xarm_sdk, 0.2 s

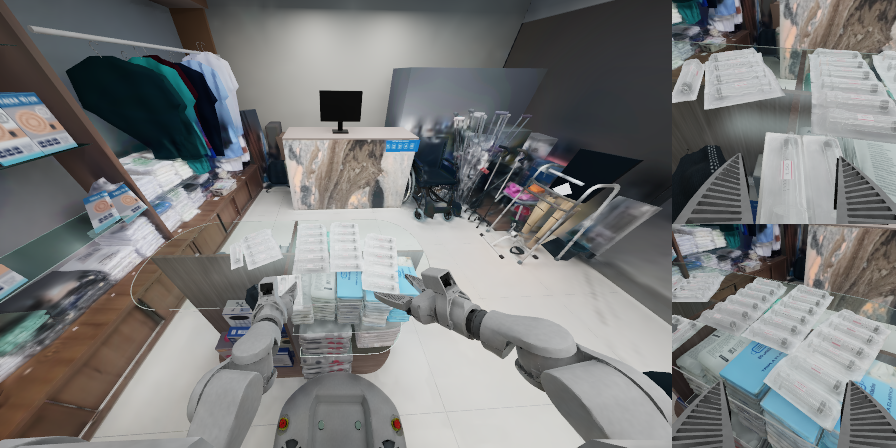R 397 -157 110, 71 41 -58, 50 -87 0, 119. L 439 217 34, 81 14 -57, 17 -99 0, 91. Base. Camera 56 24 631, 78 0 -62, 0 -100 1
right.set_servo_cartesian([397.3, -156.6, 110.0, 179.7, -54.9, 30.1])
right.set_gripper_position(841)
left.set_servo_cartesian([438.6, 217.0, 33.9, -179.7, -55.5, 9.6])
left.set_gripper_position(645)
base.move(0.0, 0.0, 0.0)

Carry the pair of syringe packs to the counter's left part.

right.set_servo_cartesian([396.8, -156.6, 110.7, 179.6, -54.9, 30.1])
right.set_gripper_position(840)
left.set_servo_cartesian([437.7, 218.7, 22.7, -179.5, -55.2, 9.5])
left.set_gripper_position(597)
base.move(-0.1, 0.1, 0.0)
